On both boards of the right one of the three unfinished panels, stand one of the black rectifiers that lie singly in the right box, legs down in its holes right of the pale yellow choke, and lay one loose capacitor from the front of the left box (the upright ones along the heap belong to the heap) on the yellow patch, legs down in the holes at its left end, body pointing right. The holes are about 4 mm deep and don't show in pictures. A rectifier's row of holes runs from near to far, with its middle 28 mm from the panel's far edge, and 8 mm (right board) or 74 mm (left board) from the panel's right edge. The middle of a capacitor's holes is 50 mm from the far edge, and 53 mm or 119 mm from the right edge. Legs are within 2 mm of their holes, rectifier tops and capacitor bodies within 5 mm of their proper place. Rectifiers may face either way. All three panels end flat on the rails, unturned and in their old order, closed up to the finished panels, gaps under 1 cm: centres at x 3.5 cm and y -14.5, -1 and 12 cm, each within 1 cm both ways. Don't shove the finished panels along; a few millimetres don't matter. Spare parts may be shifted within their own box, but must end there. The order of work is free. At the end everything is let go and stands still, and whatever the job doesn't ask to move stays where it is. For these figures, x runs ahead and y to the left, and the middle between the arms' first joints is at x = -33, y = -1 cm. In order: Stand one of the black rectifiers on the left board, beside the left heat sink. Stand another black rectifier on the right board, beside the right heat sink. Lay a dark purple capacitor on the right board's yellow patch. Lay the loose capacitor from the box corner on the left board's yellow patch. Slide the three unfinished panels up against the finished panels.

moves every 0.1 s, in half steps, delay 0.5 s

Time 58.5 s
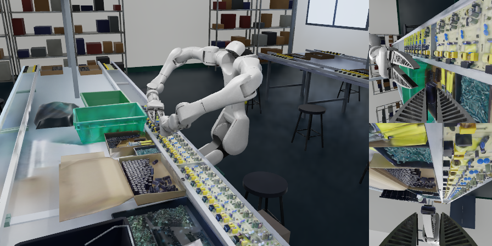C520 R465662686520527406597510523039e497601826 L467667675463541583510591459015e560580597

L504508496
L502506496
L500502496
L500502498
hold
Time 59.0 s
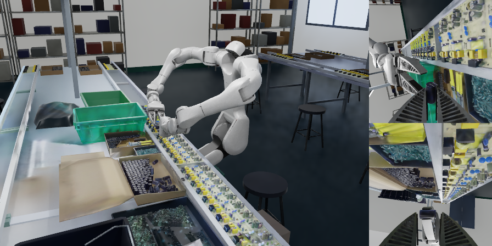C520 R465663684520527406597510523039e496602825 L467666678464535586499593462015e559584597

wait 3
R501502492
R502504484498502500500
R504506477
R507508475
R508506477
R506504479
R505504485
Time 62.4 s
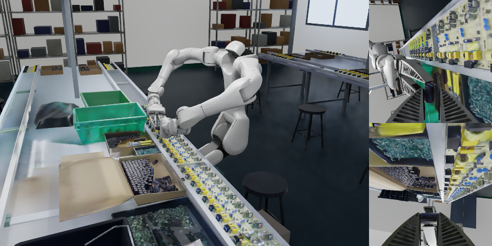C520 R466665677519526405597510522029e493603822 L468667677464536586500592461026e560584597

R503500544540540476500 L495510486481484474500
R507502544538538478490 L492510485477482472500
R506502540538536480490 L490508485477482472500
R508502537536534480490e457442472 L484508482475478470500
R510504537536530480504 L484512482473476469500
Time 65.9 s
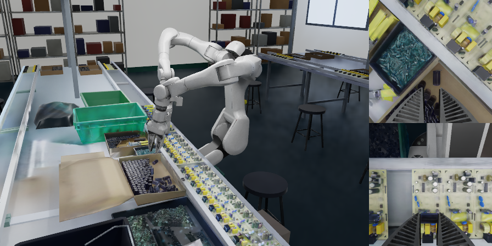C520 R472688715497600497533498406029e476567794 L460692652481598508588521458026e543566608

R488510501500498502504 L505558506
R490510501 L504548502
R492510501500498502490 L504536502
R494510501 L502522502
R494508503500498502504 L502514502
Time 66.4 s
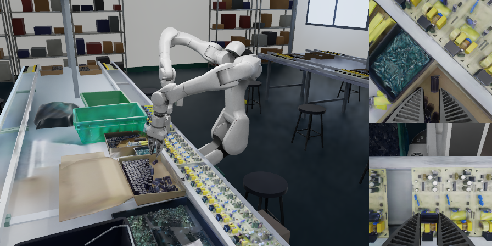C520 R472688715494600496533498406029e477567795 L461698654485597518589521460026e542570607

R494506503 L502506500
R492506501
R492506501500498504490
R492506501
R498504502500500502504
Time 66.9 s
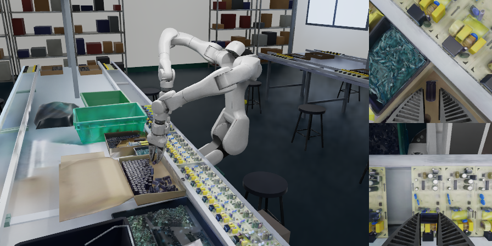C520 R471689715494600496533498406029e477568794 L462706654486597519589521460026e540575608

hold
hold
R498500500500500500490
hold
R500500500500500500504
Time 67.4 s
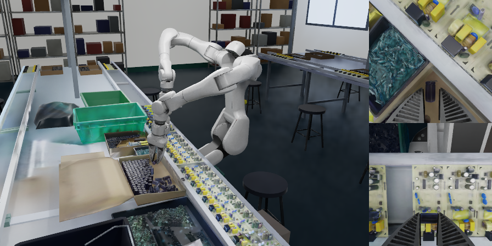C520 R470689715493600496533499406029e476568794 L462707654486597518589521459026e540575608

hold
hold
R500504500500500500490
R498506500
R498508500500500500504
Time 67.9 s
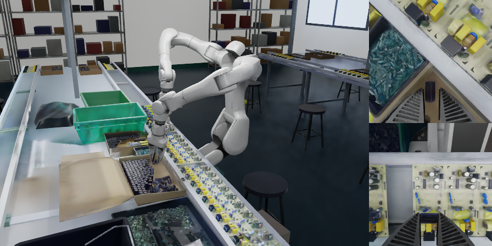C520 R470690715493600496533499406029e476568794 L462707654486597518589521459026e540575608

R498506498
R498506500500500500490
R498504500
R498504500500500500504
R498504498
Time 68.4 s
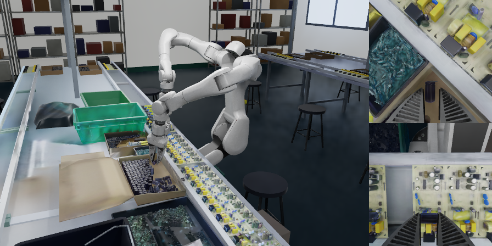C520 R470690715493600496534499406029e476568794 L462707654486597519589521459026e540575608

R498504498
R498504500500500500490
hold
R498502500500500500504
hold
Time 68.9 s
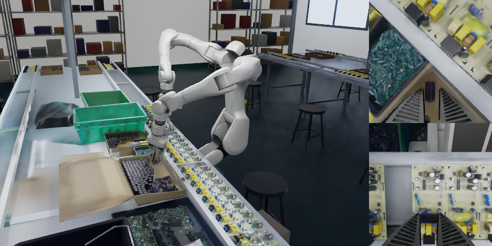C520 R470692715493600496534498406029e476569794 L462707654486597519589521459026e540575608

hold
R500502500500500500490
hold
R500500500500500500504
hold
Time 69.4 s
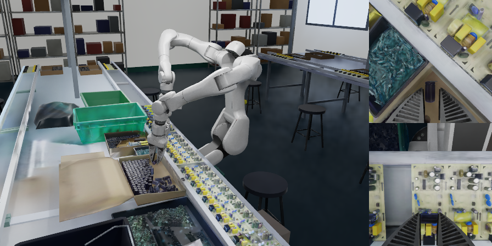C520 R470692715493600496533498406029e476569794 L462707654486597519589521459026e540575608

hold
R500502500 L500500500500500500482
L500500500500500500482
R500502500500500500490 L500500500500500500492
L500500500500500500493
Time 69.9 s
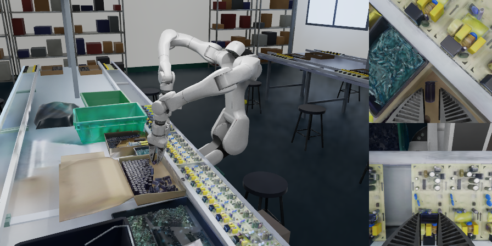C520 R470692715493600496533498406029e476570794 L462707654486597519589521459026e540575608

R500502500500500500514 L500500500500500500493
R500502500500500500512 L500500500500500500493
R498502500500500500509
R498500498
hold
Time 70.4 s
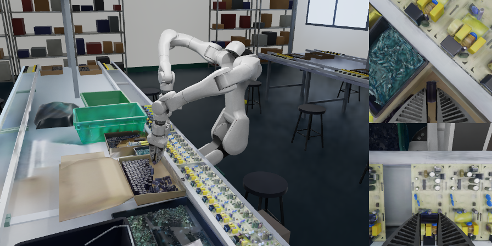C520 R470693715493600496534498406029e476570794 L462707654486597519589521459015e540575608

hold
R502494500 L498494498
R502488500 L498486498
R504468502 L498464498
R504448502 L498446498
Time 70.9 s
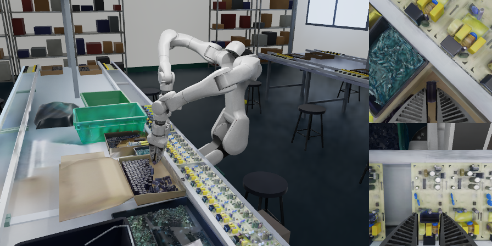C520 R470693715493600496534498406039e476569794 L462707654486597519589521459015e540575608

R506436495498498500500 L496432498
R505432493496494502500 L498424498
R504444479485468510500 L498436500504510502490
R502456466475444515500 L498450502507520505490
R498466462472436519500 L503450506509532509490
R500474466472438519500e528542574 L501442508511540513490
R501478468472442521500e529554571 L502448518514546517490
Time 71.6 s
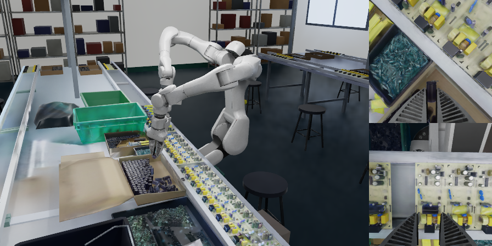C520 R469683715491600495536498407039e478566797 L462697654486597519589521459015e543570607

R503482470474446519500 L503456526516548520490e515516486
R505476467476450521500 L510464535516550522490e509524489
R501472470478454524500 L516478539518550522490
R501468470479458526500 L515478545519550524490
R499466468479460528500 L515478545517550524490
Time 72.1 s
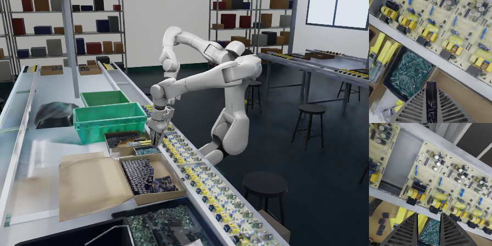C520 R469673705485593467577490437039e484568810 L463683656485594530573531439015e547567605

R499464468481462530500 L517484547515544525490
R501464468481464530500 L517492545514538523490
R500470462479466530500 L518498540514534519490
R499474454479466528500 L518500538512530517490
R499500454488478515500 L513500533509522513490
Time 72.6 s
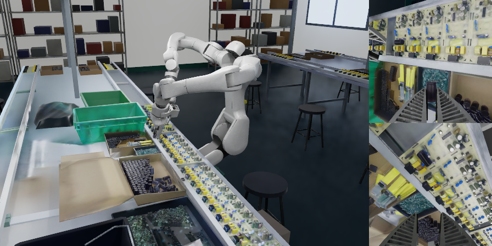C520 R469666695485580443598502478039e492579823 L464673665482585550531553421015e549572603

R496524458494492505500 L513502527509516507490
R497522474 L507502513504508504490
R501508490 L505502508e498490502
R498498496 Le498486502
R496494498 L488488499
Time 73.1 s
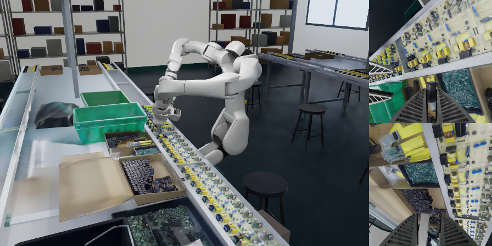C520 R469659686486565426596528507039e500588830 L466669674483575564493564423015e549579602

R496494498 L490492501
R496496498 L494496501
hold
hold
hold
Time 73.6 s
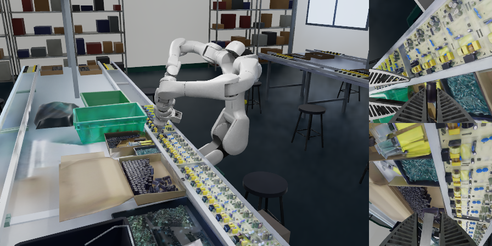C520 R469662682488565425595529509039e496587827 L469670676486573567488565425015e549580602

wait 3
R497506494494500499500
R497514486488498497500
R501526486487498495500
R502530484489498495500
R504528483494498497500
R505526485
